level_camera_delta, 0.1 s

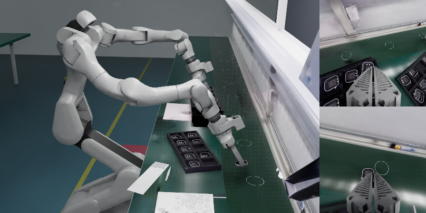R 365 809 1489, 52 85 -6, 5 -10 -99, 3. L 292 701 2045, 47 86 -19, -37 -1 -93, 2. Camera 870, 0 34 94, 100 0 0

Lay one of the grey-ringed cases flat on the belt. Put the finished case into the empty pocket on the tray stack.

R500504499500500500497 L501505499500500500498
